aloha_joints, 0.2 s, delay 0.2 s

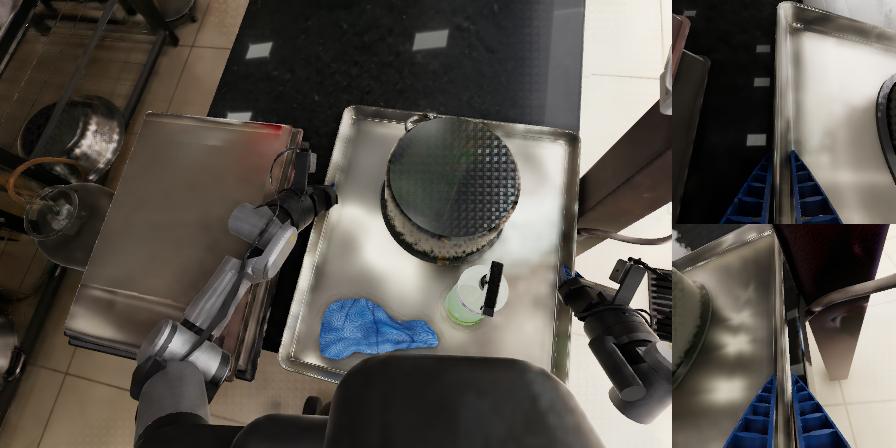R joints 20 -65 19 -113 13 20 7, 341 -361 22, 76 8 -64, -19 -92 -34, 14. L joints -32 33 -29 -77 -141 -36 -111, 549 163 17, 67 -30 -68, -18 -95 24, 17. Camera 145 5 906, 32 14 -94, 4 -99 -14
[-0.550, 0.582, -0.514, -1.345, -2.461, -0.632, -1.941, 0.16, 0.351, -1.134, 0.339, -1.968, 0.233, 0.347, 0.118, 0.14]

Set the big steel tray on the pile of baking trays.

[-0.549, 0.605, -0.490, -1.416, -2.474, -0.670, -1.967, 0.00, 0.377, -1.179, 0.299, -2.033, 0.215, 0.370, 0.133, 0.00]
